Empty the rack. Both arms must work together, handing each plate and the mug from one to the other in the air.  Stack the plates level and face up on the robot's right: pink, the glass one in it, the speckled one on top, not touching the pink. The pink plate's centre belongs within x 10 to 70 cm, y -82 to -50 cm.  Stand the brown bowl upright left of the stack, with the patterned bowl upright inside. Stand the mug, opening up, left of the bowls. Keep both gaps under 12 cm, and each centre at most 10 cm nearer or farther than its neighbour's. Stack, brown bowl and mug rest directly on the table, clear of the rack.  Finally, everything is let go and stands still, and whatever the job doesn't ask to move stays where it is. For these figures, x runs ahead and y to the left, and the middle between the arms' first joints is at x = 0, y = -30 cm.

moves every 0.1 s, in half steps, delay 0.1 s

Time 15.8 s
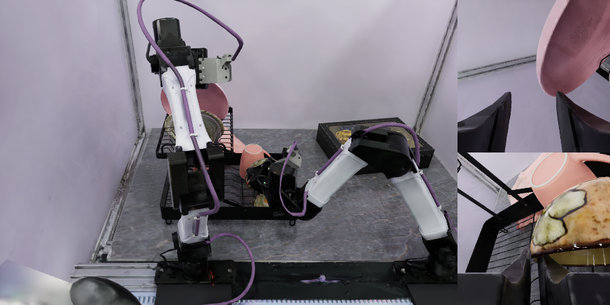C533 R520668480481500598574566514006 L475594487523540589501591458043

R509456490512502503495
R509458490508502503495
R506462489
R506464489
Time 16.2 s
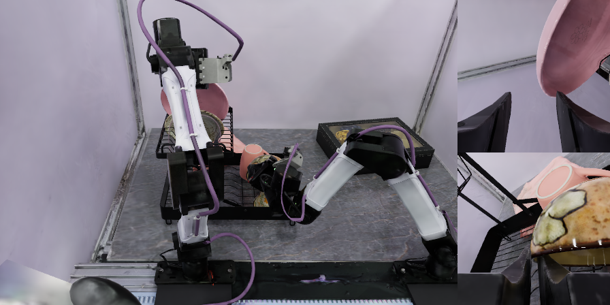C533 R521665481482494598574565517006 L476594487523540589501591458043

R504466489
R503468488
R503466488
R503466488
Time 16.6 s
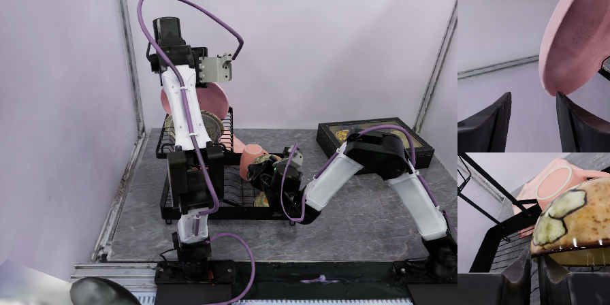C533 R521665481483494598575564517006 L476594487523540589501591459043

R503468488
R505468491
R506470493
R503478492
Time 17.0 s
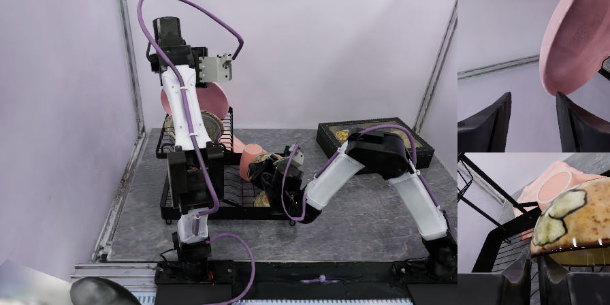C533 R522663481483493598574565517006 L476594487523540589501591459043

R499490494
R498504494
R496512495
R497510497
